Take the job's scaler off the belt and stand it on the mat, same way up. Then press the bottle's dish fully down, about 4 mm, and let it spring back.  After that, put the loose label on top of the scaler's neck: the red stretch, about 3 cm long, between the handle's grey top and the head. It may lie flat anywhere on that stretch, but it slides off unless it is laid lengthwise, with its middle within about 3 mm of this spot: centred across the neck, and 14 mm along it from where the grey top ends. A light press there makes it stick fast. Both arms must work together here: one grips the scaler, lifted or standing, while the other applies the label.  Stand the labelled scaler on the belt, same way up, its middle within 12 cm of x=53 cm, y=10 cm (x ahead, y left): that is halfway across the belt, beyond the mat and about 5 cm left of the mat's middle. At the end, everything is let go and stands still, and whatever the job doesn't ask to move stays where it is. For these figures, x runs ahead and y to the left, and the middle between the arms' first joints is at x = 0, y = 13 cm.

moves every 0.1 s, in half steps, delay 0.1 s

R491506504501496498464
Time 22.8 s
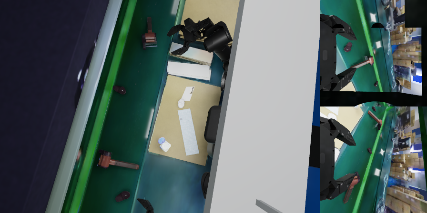C579 R512767388421560485481500598108e611776365 L462770172434559546557500582108e578764141

R482512509502494493464
R478516510502492491469
R475514509504492491483
R476514511504492491500
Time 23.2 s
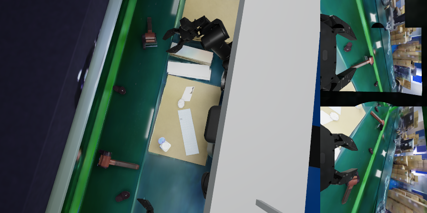C579 R508769390425564482476499597073e609774368 L462770172434559546557500582108e578764141

R475514509504492493500
R480514509502494493500
R482514509502492493500e496474524
R478514512504492493500e495470528
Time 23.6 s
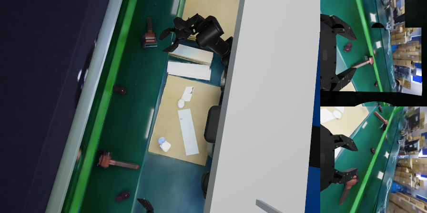C579 R504772391429568479470498595073e607770372 L462770172434559546557500582108e578764141

R481516513506492490500
R480516511504490491500
R478516512504490491500
R478516512504492491500
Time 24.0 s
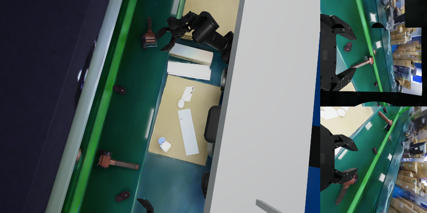C579 R500775394435573477464497593073e605764377 L462770172434559546557500582108e578764141

R479514514506492490500
R479514516506490490500
R481516515506490490500
R481516515506490490500
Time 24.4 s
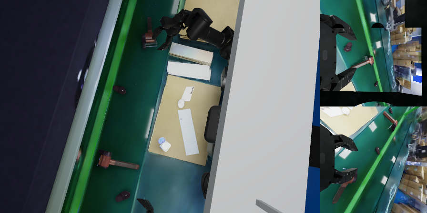C579 R495778397442578476458496591073e601759382 L462770172434559546557500582108e578764141

R481516515506490490500
R487510512504494493500
R489510513504492493500
R486512518506490492500
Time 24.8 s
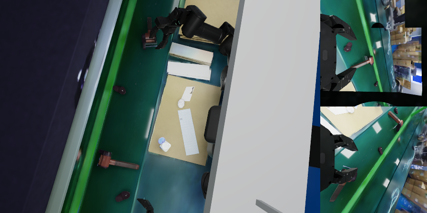C579 R492781399448582476452495587073e598753385 L462770172434559546557500582108e578764141

R487514522508490490500
R487516520508488490500
R488512518506490492500
R491512519508492492500
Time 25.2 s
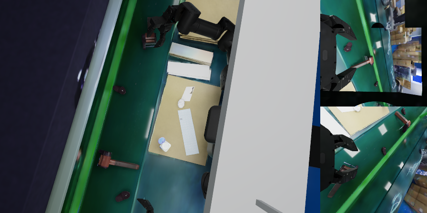C579 R489784403455586476445494583073e594747388 L462770172434559546557500582108e578764141

R492512523510490489500
R492512525510488489500
R493512527510488489500
R496506518507492494500
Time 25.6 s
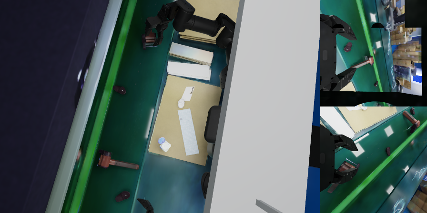C579 R488787408464591478437493578073e590742389 L462770172434559546557500582108e578764141

R497504519507492494500
R498508525510488491500
R497510530510488491500
R497510528510488491500
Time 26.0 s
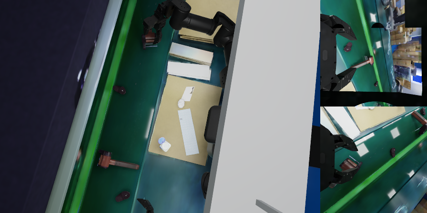C579 R487788412470594482431492572073e585740390 L462770172434559546557500582108e578764141

R496510526510488491500e476484502
R498510525510488491500e478482502
R502506532510488491500
R501508529511488493500
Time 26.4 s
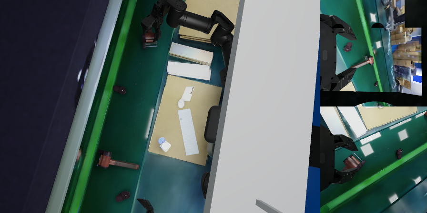C579 R487790418478597487424492564073e581738390 L462770172434559546557500582108e578764141

R498510525511488493500
R503510526510486491500
R501510527511486493500
R501508527509488494500e485486500
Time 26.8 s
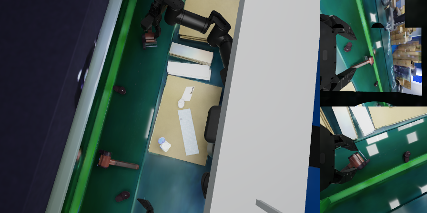C579 R487792424484598493417490555073e577738389 L462770172434559546557500582108e578764141

R502508524509488494500e485484500
R504506532513486494500
R504508532513486494500
R503510526511488495500
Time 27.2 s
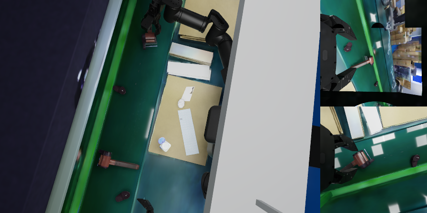C579 R488794429489599499412490546073e574736389 L462770172434559546557500582108e578764141

R500508525511486495500
R501508527511486495500
R499510527511486495500
R500510525511486495500
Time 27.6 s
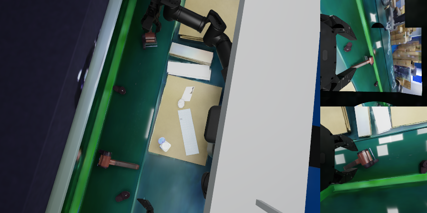C579 R488796435492599507407490535073e570735388 L462770172434559546557500582108e578764141

R500510523510486497500e489486499
R498510525512486497500e489486499
R506506531513486494500
R503506526512488497500
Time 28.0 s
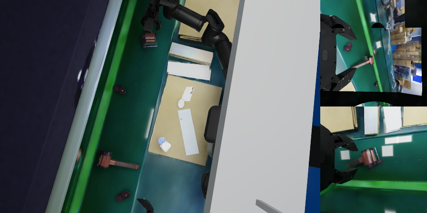C579 R488797440494599514403490524073e568734387 L462770172434559546557500582108e578764141

R499508521510488497500
R499508519508488498500
R498506515506490500500
R500506515506492500500
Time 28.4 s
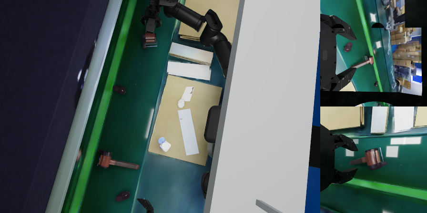C579 R488799444492598520402489515073e566733387 L462770172434559546557500582108e578764141

R502506516508492498500
R502506514506494498500
R498504509504494499500
R498504509504494499500
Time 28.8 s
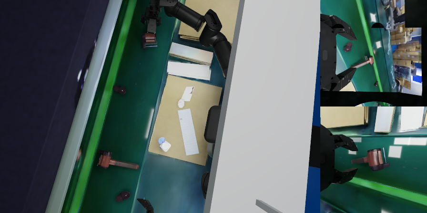C579 R488800447492597524401490509073e565733386 L462770172434559546557500582108e578764141

R498504509504496499500
R500504508504496499500
R500504506504494499500
R500504506504496499500
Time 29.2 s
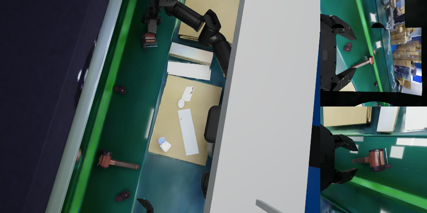C579 R488800448492596526401490505073e564732386 L462770172434559546557500582108e578764141

R500502506504496499500
R500502506504496499500
R500504508502496501500
R500504506502496501500
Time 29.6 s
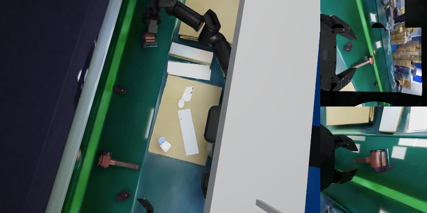C579 R487801450490595528401489502073e563732386 L462770172434559546557500582108e578764141

R502504508504496499500
R500504508504496499500
R501502510504496499500
R500502506
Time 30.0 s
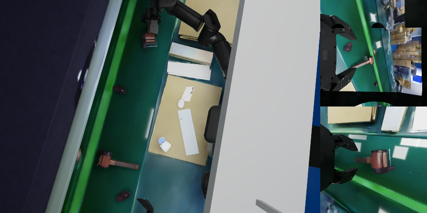C579 R487801451490595530401490498073e563732386 L462770172434559546557500582108e578764141

R501502504502496499500
hold
hold
hold
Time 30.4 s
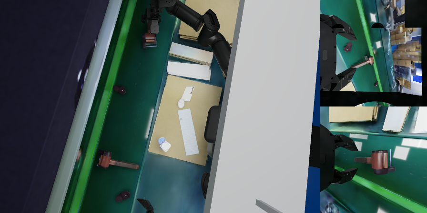C579 R487802452489595531401490497073e563732386 L462770172434559546557500582108e578764141

hold
R499510496500500500495
R499520490500500500495
R500528484
R500528484498498501500
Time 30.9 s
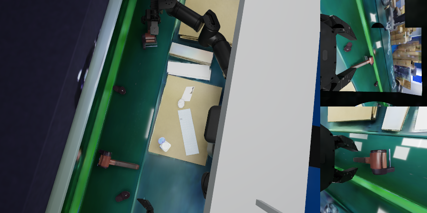C579 R487805450489594531401490497069e564733386 L462770172434559546557500582108e578764141

R500528484
R500526485499500502500
R498522486
R500526492
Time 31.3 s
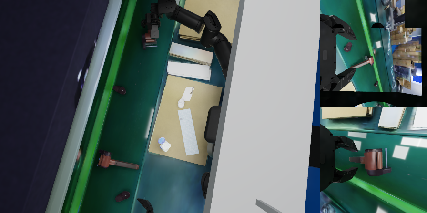C579 R486810447488595530401489496069e566736386 L462770172434559546557500582108e578764141

R495528495498502501500
R495532495
R495532495498504499500
R495526495
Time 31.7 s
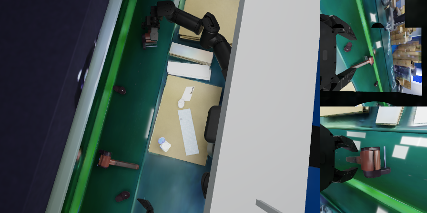C579 R486814447488595530401488498069e565737385 L462770172434559546557500582108e578764141

R493526496500502500488
R493528498500502500488
R499530496499502498490
R497516497499500498460
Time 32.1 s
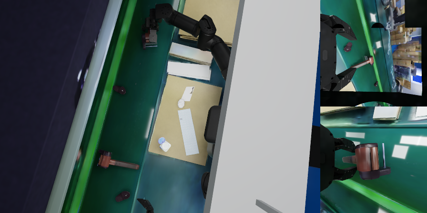C579 R485820446489595529401489500058e562739383 L462770172434559546557500582108e578764141

R498504499500500500460
R498500499500500500460
R499500496498500501468
R499500498498500501468
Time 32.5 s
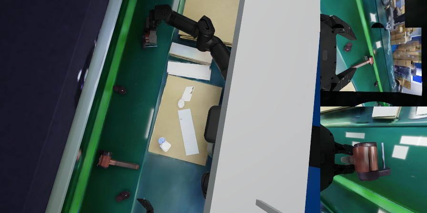C579 R485821446490595530401489499033e561739383 L462770172434559546557500582108e578764141

R498500499500500500468
R510500497501498496490
R522502498500496492490
R528502503500496492490
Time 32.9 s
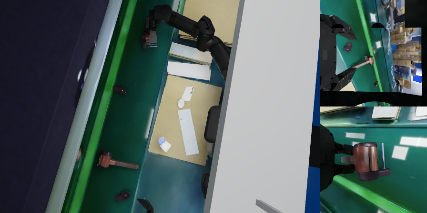C579 R486821445491595529400491498033e561739383 L462770172434559546557500582108e578764141

R520488505
R511476503
R501470504
R499474504
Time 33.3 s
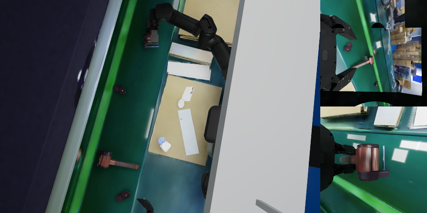C579 R489818446494595529400495497031e563738384 L462770172434559546557500582108e578764141

R499470502
R499466502
R499464504
R499466502
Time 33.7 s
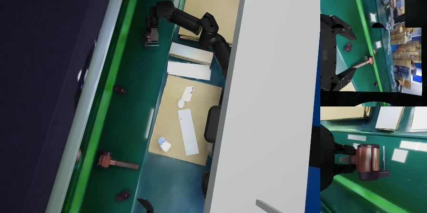C579 R489813446494595529400495497031e564737385 L462770172434559546557500582108e578764141

R499466502
R497464503
R497474505
R499486502
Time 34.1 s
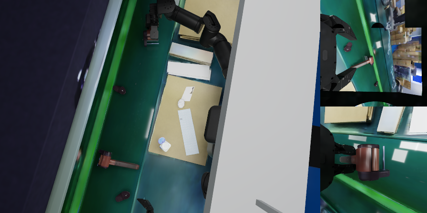C579 R488807446494595529400494497031e566735386 L462770172434559546557500582108e578764141

R501494502
R501496504
R501496504
hold
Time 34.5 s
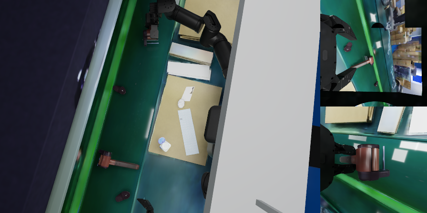C579 R488807446494595529400494497031e566735386 L462770172434559546557500582108e578764141

hold
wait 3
R503498489495506503490
R506494478491512506490
R511494472491514506490
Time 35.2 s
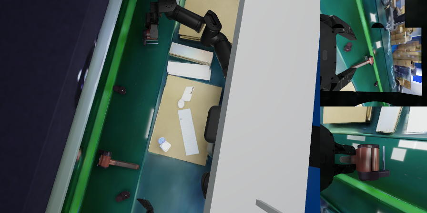C579 R489806444492596526400491502031e569735387 L462770172434559546557500582108e578764141

R511496472489512505490
R511496472489512505490
R512494474491514506490
R511494472491512504490
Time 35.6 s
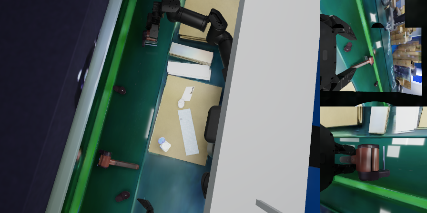C579 R490804438490597520402487513031e576734389 L462770172434559546557500582108e578764141

R511494472491512504490
R508496481495508503490
R508496483497508503490
R508496477493512504490
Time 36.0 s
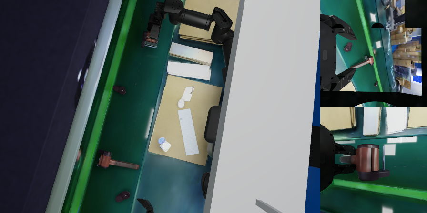C579 R492803434488598516403485520031e581733391 L462770172434559546557500582108e578764141

R511492472491512506490
R512492474493512506490
R510494483495510503490
R509496479495510503490
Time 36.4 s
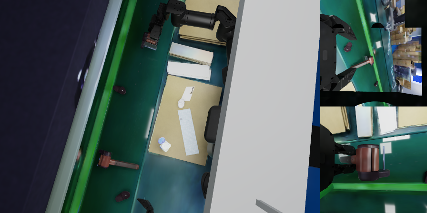C579 R494801429486598511406483531031e587730392 L462770172434559546557500582108e578764141

R510494477493512504490
R511492472493512504490
R512492474493512504490
R511494479495510503490
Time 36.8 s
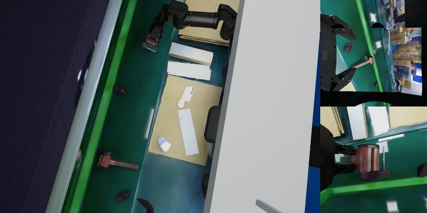C579 R496800423483598507410482540031e591727393 L462770172434559546557500582108e578764141

R509494481495510503490
R510492477495512503490
R512490474495512503490
R514492474493512504490
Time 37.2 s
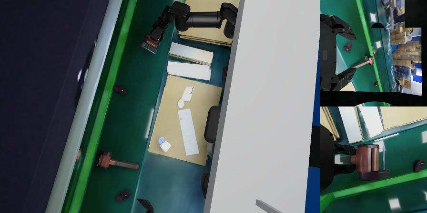C579 R498798419481598505415481549031e595724393 L462770172434559546557500582108e578764141

R511492479495510503490
R513492480497510503490
R512494474495512503490
R516494473495512503490
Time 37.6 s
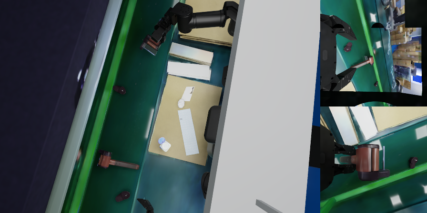C579 R500797414478597502420481557031e598719393 L462770172434559546557500582108e578764141

R514494474493512504490
R514492476494512502490
R509496487498506501490
R508496483497506503490
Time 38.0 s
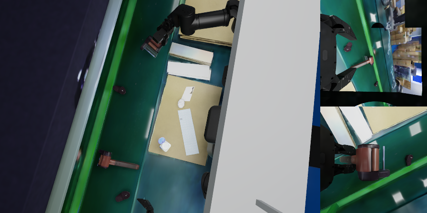C579 R502795409476597500425482564031e601716393 L462770172434559546557500582108e578764141

R511494480495510503490
R514492476494510502490
R514492476494512502490
R514492476497512503490
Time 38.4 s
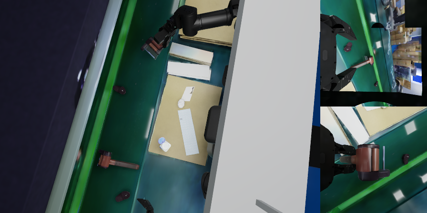C579 R504794404474597498431483571031e603713392 L462770172434559546557500582108e578764141

R509494481497508503490
R511496480496508501490
R513496480496510501490
R514494474497510503490
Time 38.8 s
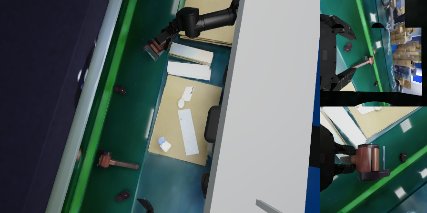C579 R507793400472596497437484576031e606711392 L462770172434559546557500582108e578764141

R514492476497510503490
R514492476496510501490
R514494476496510501490
R514496474496510501490e509484496
